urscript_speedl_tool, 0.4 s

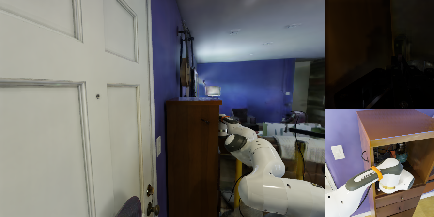R 171 365 1270, -99 4 -13, -12 10 99, 6. Camera 100, 0 13 99, 100 3 0

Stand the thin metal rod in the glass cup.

speedl(in_tool([0.126, -0.014, -0.034, -0.05, 0.27, -0.03]), a=5)
rq_move(254)
